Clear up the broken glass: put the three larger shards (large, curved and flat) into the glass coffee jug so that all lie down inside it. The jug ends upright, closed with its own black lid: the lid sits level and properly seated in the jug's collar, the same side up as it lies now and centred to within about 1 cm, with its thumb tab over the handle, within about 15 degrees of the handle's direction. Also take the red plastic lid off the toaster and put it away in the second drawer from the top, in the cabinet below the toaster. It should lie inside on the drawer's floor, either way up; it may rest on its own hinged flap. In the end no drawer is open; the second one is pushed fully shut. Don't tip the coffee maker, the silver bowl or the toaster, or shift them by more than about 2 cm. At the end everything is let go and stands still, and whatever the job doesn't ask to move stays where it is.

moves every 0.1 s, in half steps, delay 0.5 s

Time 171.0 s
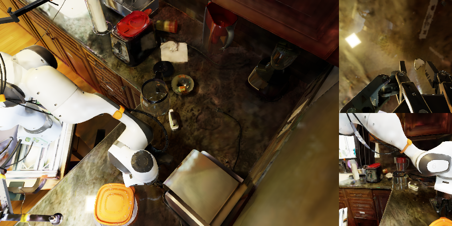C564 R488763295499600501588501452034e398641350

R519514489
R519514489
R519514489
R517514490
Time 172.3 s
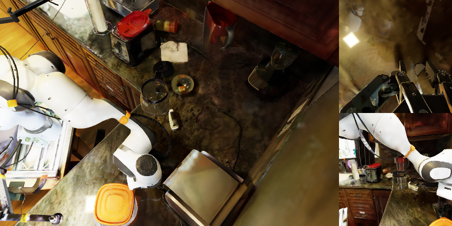C564 R491769292500600499587500450034e403645349

R504492495
R501492497
R497494502
R496496505
R494498506
R494502506
R494504506
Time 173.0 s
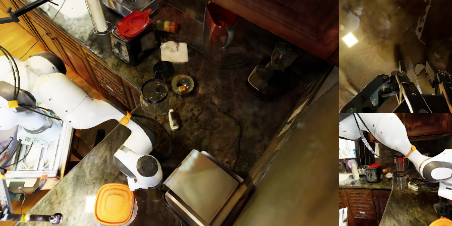C564 R492769291500600499587499450034e403646348

R494508506
R494508506
R494508506
R492508507
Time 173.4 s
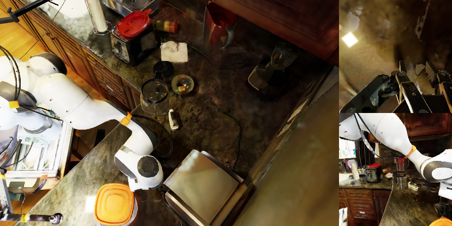C564 R492769291500600499587500450034e403646348

R492508507
R491508505
R492508507
R491508505
R491508505
R487508510
R480508514
R474508518
R467508522
R463508524
R460508526
R462498525
R464490526
R468482524
R470476520
R472476519
R474476515
R476478514
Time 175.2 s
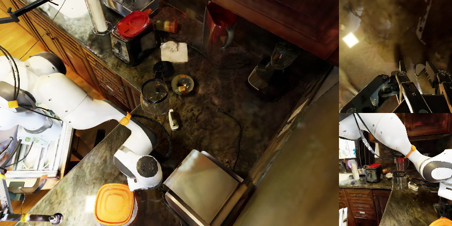C564 R491769291500600500586500450034e403646348

R476478514
R476478514
R476478514
R478478511
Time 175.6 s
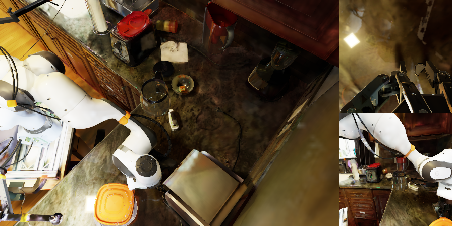C564 R491769292499600500586501450034e402645349

R484480508
R489488502
R495496499
hold
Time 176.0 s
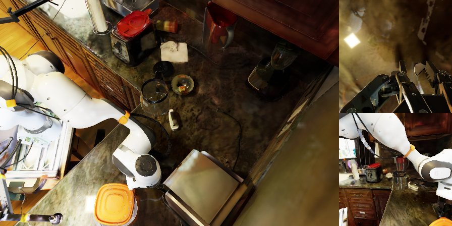C564 R490768293499600500586501450034e401644349

R502506496
R505506497
R505504497
R505504497
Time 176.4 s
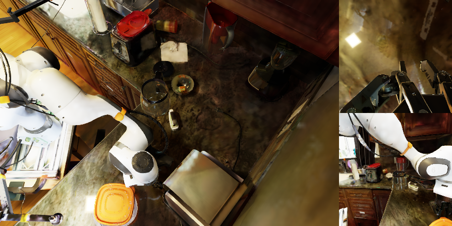C564 R487765295499600500587501450034e399642350

R505504497
R505504497
R505504497
R505504497
R505504497
R507502496
R505500497
R505500497
hold
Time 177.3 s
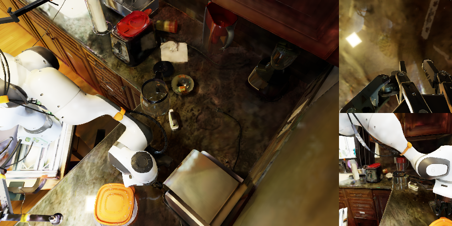C564 R487765294499600500587501450034e399642350

hold
hold
hold
hold
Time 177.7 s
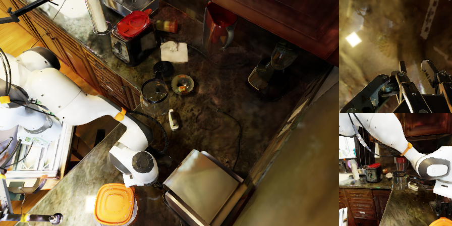C564 R488766294499600500587501450034e399642350

R514502492
R527504484
R527508484
R521514488
R513514495
R509510499
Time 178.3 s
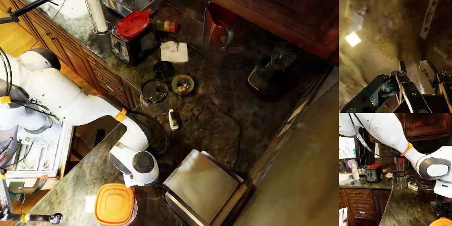C564 R488766294499600500587501450034e400643350

R505504501
R505500501
R504500502
R504500502
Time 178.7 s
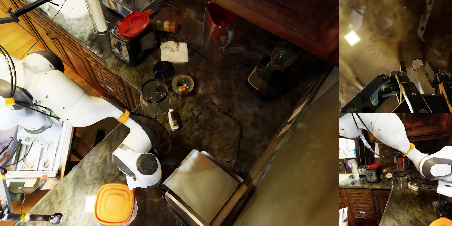C564 R491767292498600499587501450034e402645349

R503500505
R503500505
R503502505
R502500503
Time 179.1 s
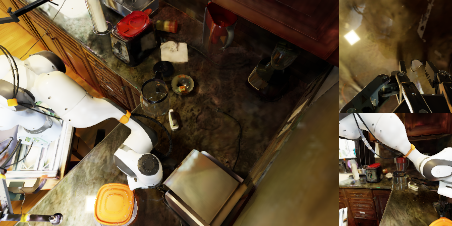C564 R491767291498600498587501451034e403645349

hold
hold
R500504500
R500508500
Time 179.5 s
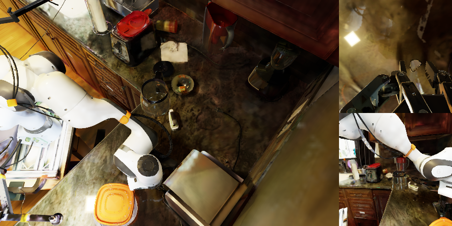C564 R491767292498600499586501450034e403645349

R500512500
R499512498
R501512497
R501512497
R502508496
R503506498
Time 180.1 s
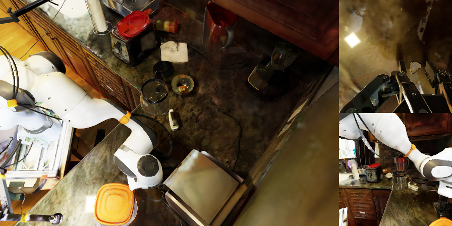C564 R491768292498600500586501450034e403646349

R505506497
R503506498
R502504496
R502506496
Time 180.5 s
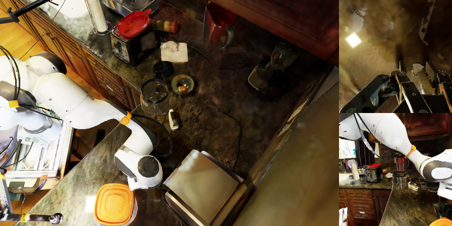C564 R491769292498600501586502450034e403646348

R502506496
R502504496
R502504496
R502504496
R502504496
R502504496
R502504499
R500504500
R498504501
R498504501
R498504501500500500466
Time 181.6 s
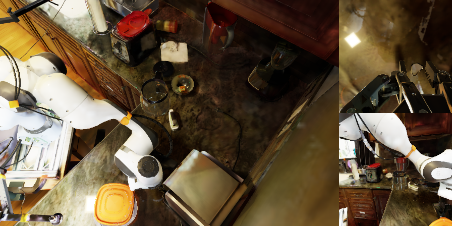C564 R491769292499600500587501450034e403646348

R498504501500500500466
R497504502500500500469
R497506502500500500478
R497506502501500502483
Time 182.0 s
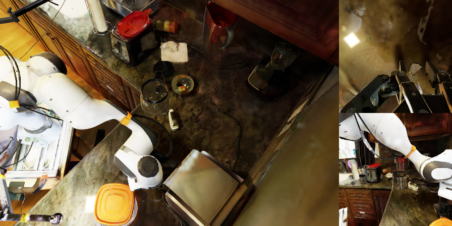C564 R492769292499600500587501450034e403646348

R497506502501500502483
R497506502501500502483
R497506502
R497506502
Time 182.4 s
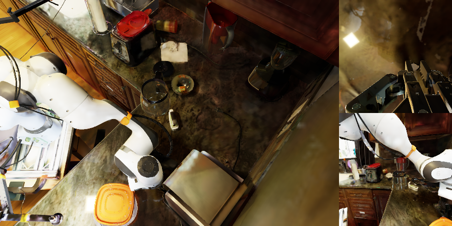C564 R492769292499600500587501450017e403646349

R497506502
R497506502
R497506502
R497506502
R497506502
R497506502
R497506502
R497506502
R497506502
R497506502
R488488512
R481468523
R475440555501496502490
R469414584500494500490
R471394618500488500490
R470384637498486501490
R469384647498484501490
R466390649499484503490
R465394647499482503490
R464396643498480504490
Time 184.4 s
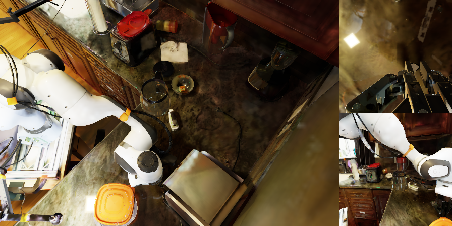C564 R492765299500600500589500454017e400642352

R467398639498474504490
R466398634497470507490
R467398632497468507490
R468398629497466507490
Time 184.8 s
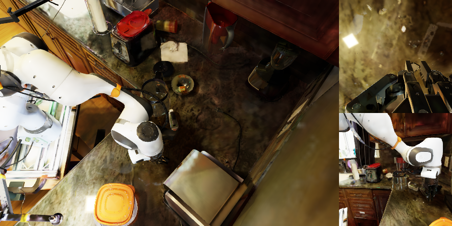C564 R493752321501600500593499463017e391635358

R470398625494464506490
R474398623494462506490
R477398621494460506490
R481400621494460506490
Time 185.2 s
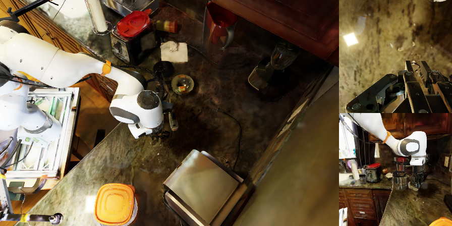C564 R493741344500600500598500479017e383630362

R485422623495452503490
R489444626495446503490
R490474604496446500490
R491494582496450500490
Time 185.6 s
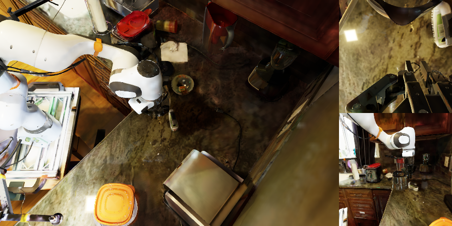C564 R491730366499600501600501498017e377627365

R496502547496462500490
R502504527496474498490
R506496506496486498490
R505490497496492498490
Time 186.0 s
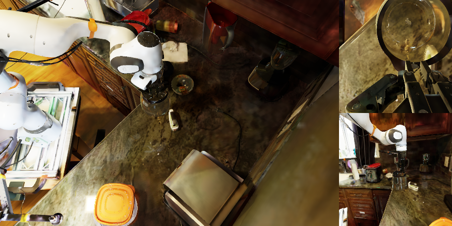C564 R490723388499600501597501524017e376627368

R505484492496496498490
R505480492
R504480491
R504480491
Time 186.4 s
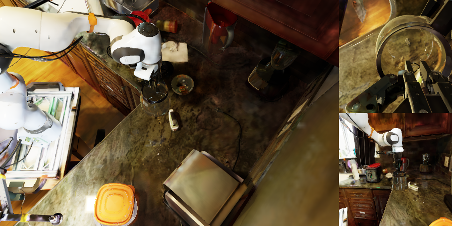C564 R489726396498600501592501539017e377627370

R502482492
R499484491
R496488493
R492492495
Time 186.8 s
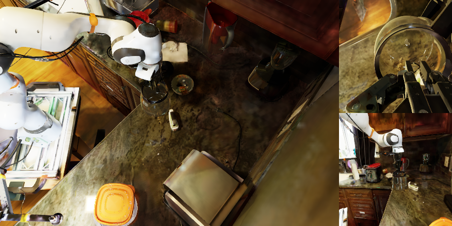C564 R489726396498600501591501541017e377627370

R491496496
R490498499
R490500499
R493500500
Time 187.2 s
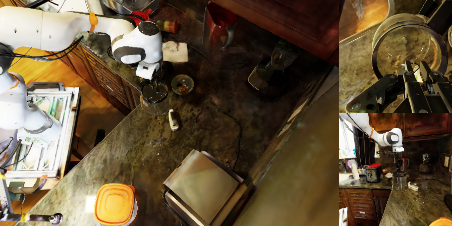C564 R491724395500600500591500541017e377627370

R495502499
hold
hold
hold
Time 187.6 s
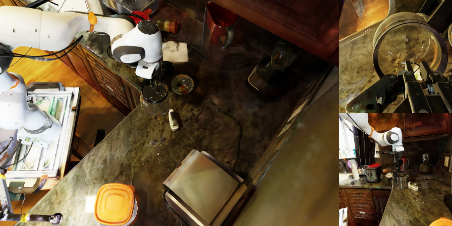C564 R490724395499600500591501542017e377627370

R497514499
R497528499
R498552501
R504574502
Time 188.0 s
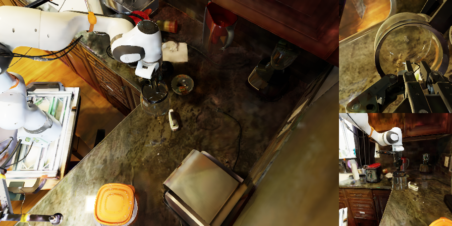C564 R490724395499600499591501541017e376627370

R509594504
R514606503
R516600504
R519586505
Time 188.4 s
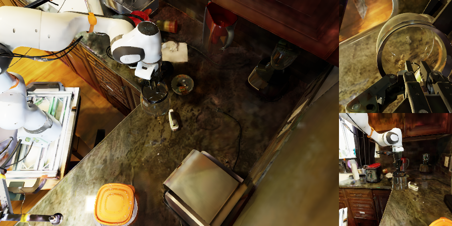C564 R488726394497600499591503541017e377627370

R519562505
R520544507501500495490
R520526507501500495490
R517516506
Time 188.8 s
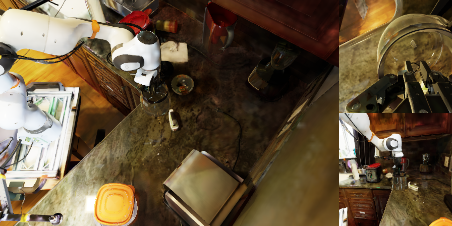C564 R487739394497600499591503541017e379628371

R516514504
R516512504
R516512504
R516512504
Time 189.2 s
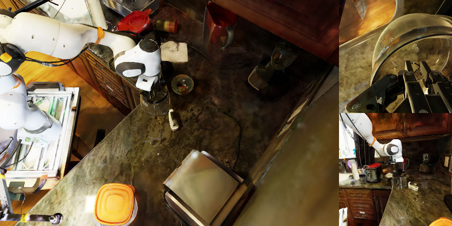C564 R487745394498600498591503541017e382630372

R514512503
R511510503
R507506503
R504500502
R503496501
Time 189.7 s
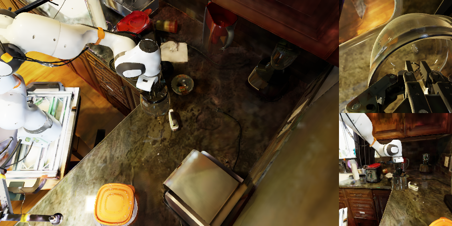C564 R488746394499600499591502541017e382630372

R503496501
R501496502
R501496502
R501496502
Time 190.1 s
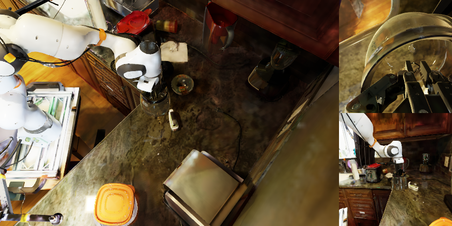C564 R489748395499600499591501541017e383630372

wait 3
R497500499500502500514
R497500499500502500506
R497500499500500500506
hold
hold
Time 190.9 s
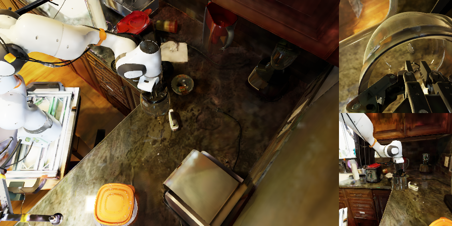C564 R490747395500600499591501541017e383630372

hold
hold
hold
hold
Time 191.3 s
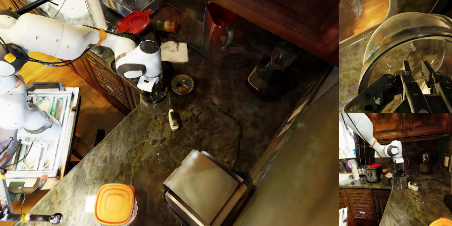C564 R490747395500600499591500541023e383630372

hold
hold
R497472499
R497442499
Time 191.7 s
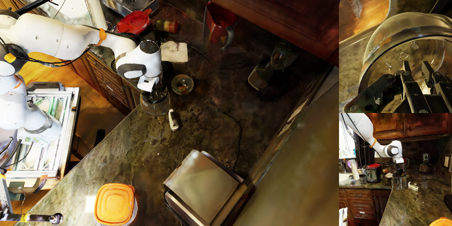C564 R490747395500600499591500541023e382630372

R497396499
R496358498
R519354477495494499500
R539366456489488497500
R571416425478480495529
R596462403473474493529
R614510394473476493527
R626542394476478496518
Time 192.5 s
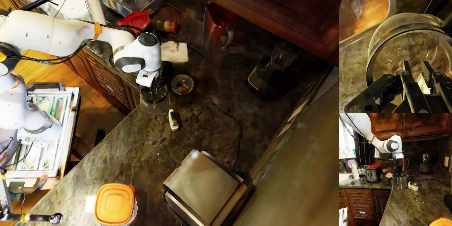C564 R490732395501600499591499541023e379628371

R634564401481482495509
R639576405481484492500
R639580409483484491500
R638580410483484491500
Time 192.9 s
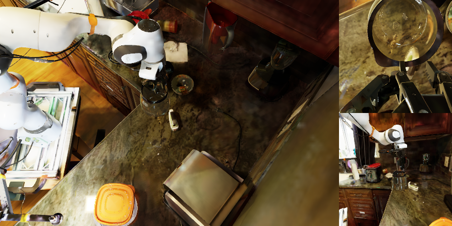C564 R499719383507599490587499550043e380629370

R637576409484482489500
R637574406483482487500
R635572403482478485500
R634570401482476485500
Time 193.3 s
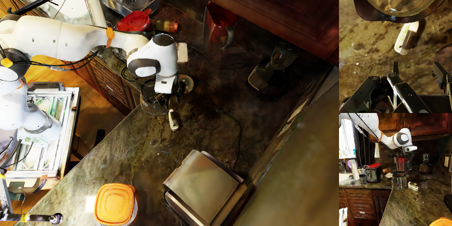C564 R515729368510598483583501555052e392635370

R633568399479474485500
R632568397478474483500
R632568397478474483500
R632568397478474483500
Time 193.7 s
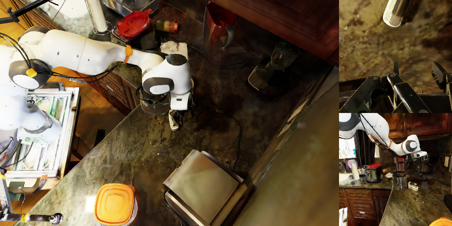C564 R531740354516596479579500561052e404646368

R618560413481476484500
R606552427482478485500
R585538451486482488500
R569524470488486491500
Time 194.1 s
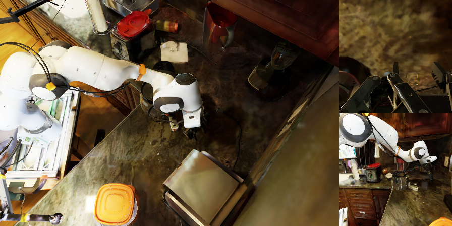C564 R546750339526593474572499569052e414658364

R549512489491490493500
R538504501492492495500
R526500505493492497500
R520500507495492499500
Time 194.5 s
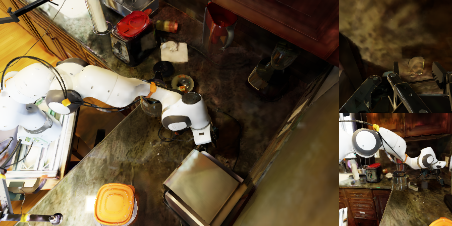C564 R558758325534589471567499575052e421671359

R516502504495494499500
R515504505495494499500
R512506504496496500500
R508506505
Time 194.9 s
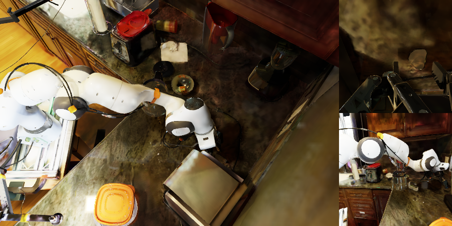C564 R563759323536588470565499576052e424677358

R505504504
hold
hold
R497496499
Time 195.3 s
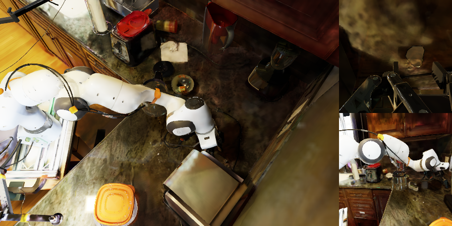C564 R564759324537587469564500577052e424679358

R495496499
R493498497
R493500497
R495500499
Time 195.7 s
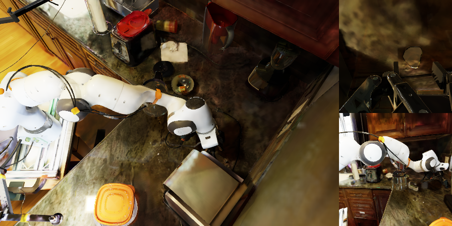C564 R565760324538587469563500578052e425680358

R495498499
R497498499
R497498499
hold
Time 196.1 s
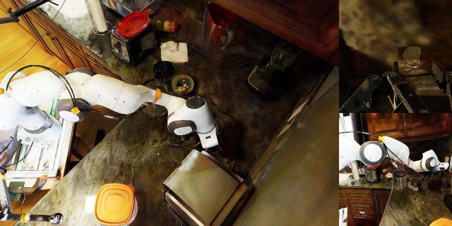C564 R565760324538587469563500578052e425680358

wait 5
R506516494
R514534489
R525546483
R536554478
R535550481
R532542488501496495500
R526530496504496495500
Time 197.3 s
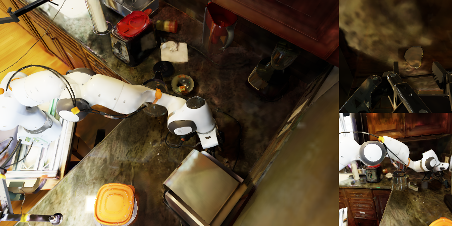C564 R564761324537588468563502577052e425682358

R521520499504498495500
R517514501504498495500
R514512501505498497500
R512512500505498497500
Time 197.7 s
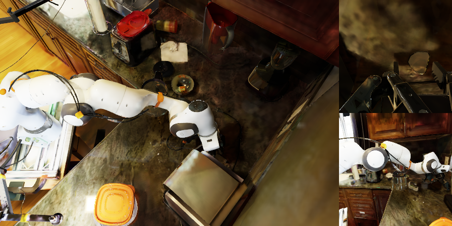C564 R566766321535587467564503577052e427688357

R512512500505498497500
R512514500505498497500
R512514500505498497500
R510512501
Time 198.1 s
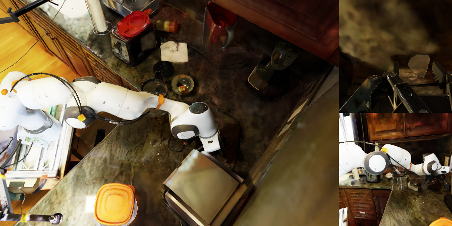C564 R567767321536587467563503577052e427692356

R507510500
R505504501
R504500502
hold
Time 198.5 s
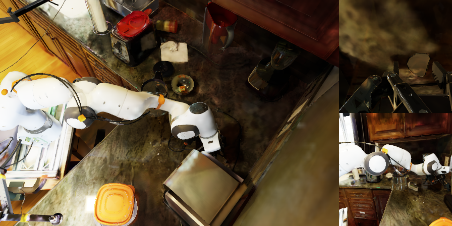C564 R568768321537587468563502577052e427693356

hold
hold
hold
R498500501500500500460
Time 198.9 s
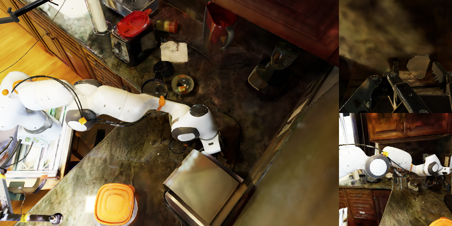C564 R569769321538587469563501578052e427695355

R498500501500500500460
R497500499500500500460
R496502500500500500460
R496504500500500500467
